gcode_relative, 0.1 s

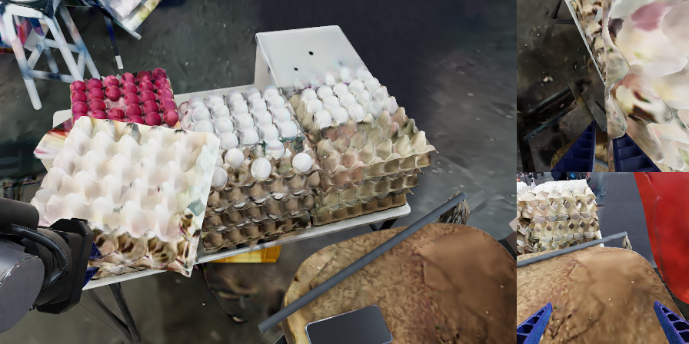R 334 -318 272, 92 26 -29, 26 -97 -3, 103. L 344 473 368, 43 3 -90, 90 0 43, 18. Camera 126 224 953, 60 2 -80, 12 -99 6

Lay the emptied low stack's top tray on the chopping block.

T2 G91 G1 X-1.6 Y-4.5 Z0.2 A0.1 B0.0 C-1.3 S0.0
